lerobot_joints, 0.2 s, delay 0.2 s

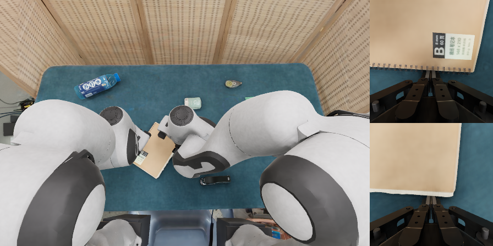R joints 7 22 24 -142 -29 161 -53, 379 21 21, 1 0 -100, 90 -43 1, 1. L joints -26 13 17 -160 -20 171 81, 369 227 20, 1 1 -100, -90 43 0, 1. Camera 142 8 875, 37 0 -93, 3 -100 1
{"right_j1.pos": 6.8, "right_j2.pos": 22.4, "right_j3.pos": 24.1, "right_j4.pos": -142.0, "right_j5.pos": -29.4, "right_j6.pos": 161.0, "right_j7.pos": -52.5, "right_grip.pos": 1, "left_j1.pos": -25.8, "left_j2.pos": 12.6, "left_j3.pos": 16.7, "left_j4.pos": -159.7, "left_j5.pos": -20.4, "left_j6.pos": 171.3, "left_j7.pos": 81.0, "left_grip.pos": 2}

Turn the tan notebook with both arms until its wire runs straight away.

{"right_j1.pos": 2.4, "right_j2.pos": 25.3, "right_j3.pos": 26.8, "right_j4.pos": -137.7, "right_j5.pos": -29.9, "right_j6.pos": 157.5, "right_j7.pos": -65.4, "right_grip.pos": 0, "left_j1.pos": -32.2, "left_j2.pos": 9.3, "left_j3.pos": 19.8, "left_j4.pos": -163.3, "left_j5.pos": -20.5, "left_j6.pos": 171.4, "left_j7.pos": 67.6, "left_grip.pos": 0}
